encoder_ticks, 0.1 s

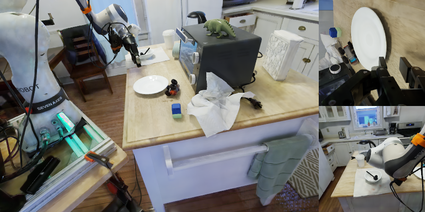R joints 29 32 -7 -114 -34 98 65, 446 28 71, -31 -77 -56, 21 52 -83, 26. Camera -27 -644 392, 51 61 -61, 69 -71 -12
2381,2408,1972,757,1661,3164,2787,26

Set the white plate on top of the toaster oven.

2380,2410,1972,754,1659,3171,2789,27
